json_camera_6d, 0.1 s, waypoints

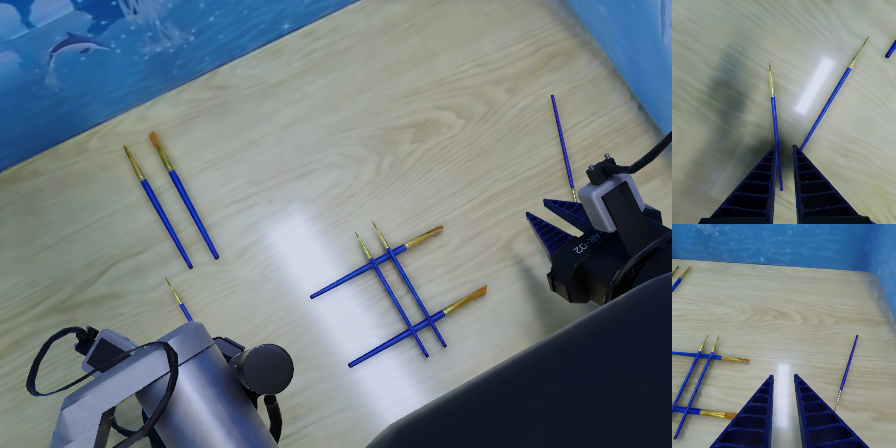R 214 -13 804, -49 -45 74, 80 -57 18, 23. L -142 180 813, -21 15 97, 46 -86 23, 18. Camera 874, 0 -30 -95
{"right": {"position": [0.214, -0.013, 0.804], "rotation": [-0.339, -0.685, -0.644, 0.801, -0.570, 0.184], "gripper": 0.023}, "left": {"position": [-0.142, 0.180, 0.813], "rotation": [-0.861, -0.496, -0.108, 0.463, -0.855, 0.233], "gripper": 0.018}}

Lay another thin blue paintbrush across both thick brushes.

{"right": {"position": [0.214, -0.014, 0.805], "rotation": [-0.339, -0.683, -0.647, 0.799, -0.572, 0.185], "gripper": 0.022}, "left": {"position": [-0.147, 0.184, 0.816], "rotation": [-0.869, -0.480, -0.117, 0.441, -0.860, 0.255], "gripper": 0.018}}
